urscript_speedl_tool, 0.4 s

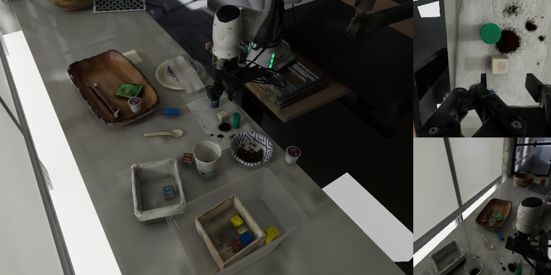R 61 776 844, 0 100 0, -84 0 -54, 58. Camera 871, 0 76 65, 100 0 0

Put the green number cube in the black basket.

speedl(in_tool([0.003, 0.004, 0.122, 0.00, 0.00, 0.00]), a=5)
rq_move(89)
